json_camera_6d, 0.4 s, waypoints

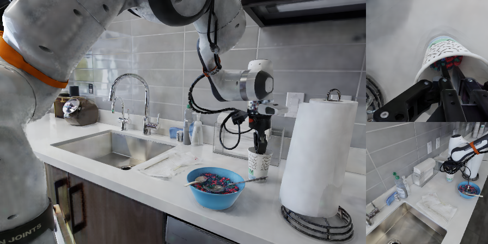R 281 133 772, 6 98 19, 18 -20 96, 12. Camera 370, 3 -98 -21
{"arm": {"position": [0.281, 0.133, 0.772], "rotation": [-0.983, 0.021, 0.183, 0.175, -0.200, 0.964], "gripper": 0.012}}

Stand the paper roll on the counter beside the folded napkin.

{"arm": {"position": [0.277, 0.074, 0.747], "rotation": [-0.980, 0.048, 0.191, 0.178, -0.201, 0.963], "gripper": 0.022}}
